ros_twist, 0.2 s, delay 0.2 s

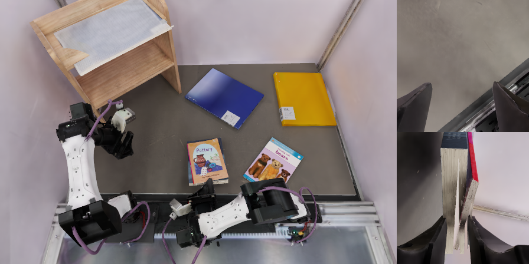R 93 9 97, 96 15 -25, 24 6 97, 22. L 202 309 192, 38 -42 -83, -66 -75 7, 63. Camera -166 12 954, 48 4 -87, 0 -100 -4

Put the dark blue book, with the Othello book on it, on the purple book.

right_twist: {linear: {x: 0.000, y: 0.000, z: 0.000}, angular: {x: 0.00, y: 0.00, z: 0.00}}
right_gripper: {position: 0.000}
left_twist: {linear: {x: -0.006, y: -0.002, z: 0.008}, angular: {x: -0.02, y: -0.01, z: -0.02}}
left_gripper: {position: 0.063}
